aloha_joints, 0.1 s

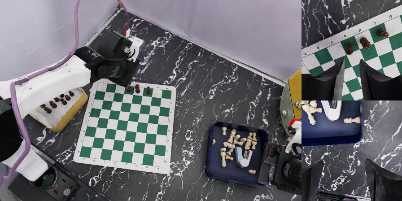R joints 7 100 88 -61 -4 -9, 355 -253 157, 31 10 -95, 31 -95 0, 69. L joints -6 102 74 -31 -3 -7, 411 272 101, 54 1 -84, 5 -100 2, 25. Camera 143 -8 768, 33 22 -92, 54 -84 -1
[-0.100, 1.773, 1.296, -0.544, -0.057, -0.130, 0.27, 0.126, 1.738, 1.532, -1.057, -0.072, -0.155, 0.75]

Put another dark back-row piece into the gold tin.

[-0.108, 1.804, 1.266, -0.482, -0.110, -0.161, 0.26, 0.126, 1.738, 1.532, -1.057, -0.072, -0.155, 0.75]
